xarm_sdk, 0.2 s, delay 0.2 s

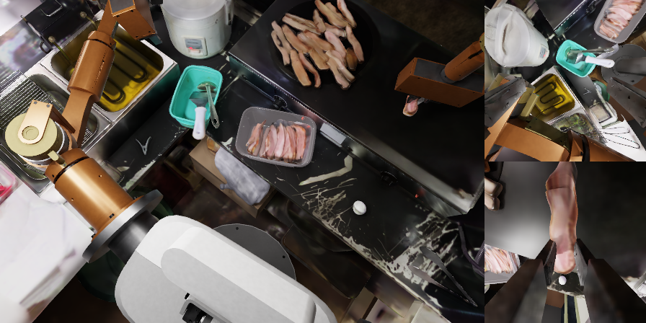R 602 -164 252, 16 4 -99, 22 -97 0, 16. L 355 444 421, 25 -3 -97, -68 -72 -16, 84. Camera 11 8 980, 28 17 -95, 51 -86 0
right.set_servo_cartesian([601.8, -164.5, 252.4, -179.9, -9.6, 12.9])
right.set_gripper_position(163)
left.set_servo_cartesian([354.9, 443.8, 421.1, -170.7, -11.5, -45.1])
left.set_gripper_position(847)

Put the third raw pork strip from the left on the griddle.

right.set_servo_cartesian([609.5, -223.0, 211.0, -179.7, -9.9, 11.9])
right.set_gripper_position(133)
left.set_servo_cartesian([354.9, 443.8, 421.0, -170.7, -11.6, -45.1])
